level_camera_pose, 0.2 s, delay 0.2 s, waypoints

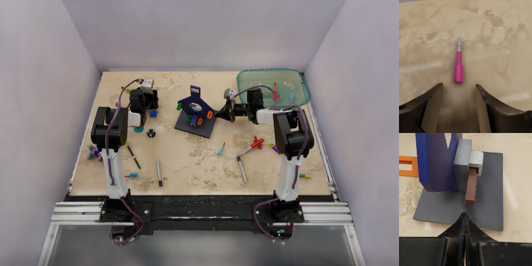R 85 881 586, -95 26 17, 18 3 98, 0. L -241 929 723, 17 35 92, 98 0 -18, 45. Camera 954, 0 87 48, 100 0 0
R521720397405526517518503598000 L440732431517535592598500482045

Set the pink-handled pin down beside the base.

R521720396405526517518503598000 L441732433516534593598501482040
